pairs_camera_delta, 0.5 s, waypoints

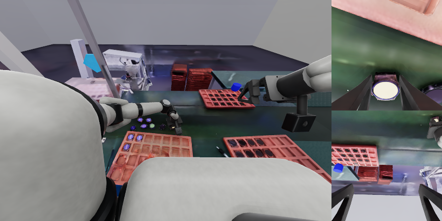R 303 -43 319, -1 17 98, -100 3 -1, 89. L 57 130 698, -1 71 71, -97 15 -17, 37. Base. Camera 598, 1 -70 -71

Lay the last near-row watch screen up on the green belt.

R: rotation rx=+0.1 ry=+0.0 rz=+0.0 grip=+1 | L: position x=+4 y=+2 z=-1 rotation rx=+0.2 ry=+1.0 rz=+0.2 grip=-4 | base forward=+0 left=+0 turn_left=+0.0
